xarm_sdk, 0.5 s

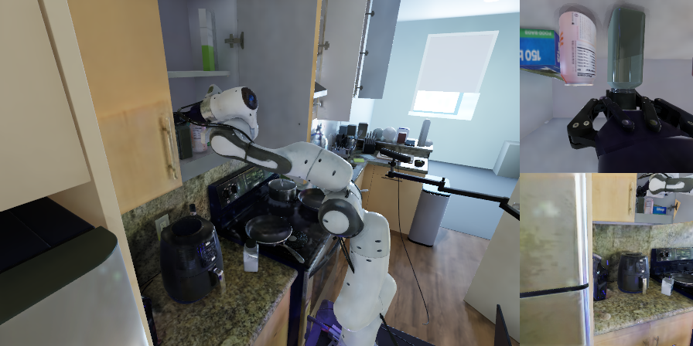R 743 -1 799, 95 -5 -29, 5 100 0, 53. Camera 24 671 986, 44 -80 -40, -88 -48 0
arm.set_servo_cartesian([743.2, -1.2, 798.8, 179.1, 72.9, 176.1])
arm.set_gripper_position(510)

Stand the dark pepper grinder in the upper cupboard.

arm.set_servo_cartesian([743.3, -1.5, 798.8, 179.6, 72.8, 176.3])
arm.set_gripper_position(738)
